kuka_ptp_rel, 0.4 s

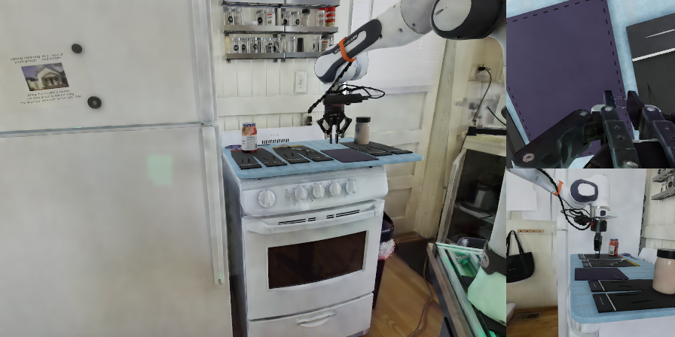R joints -18 13 -29 -102 5 112 23, 435 432 112, 0 -3 -100, -30 95 -3, 18. Camera -641 331 311, 88 37 -28, 38 -92 -4

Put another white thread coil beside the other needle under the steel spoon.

PTP_REL {A1 1.83, A2 0.51, A3 2.48, A4 -3.35, A5 0.23, A6 4.05, A7 -4.60}
GRIP(0.4)
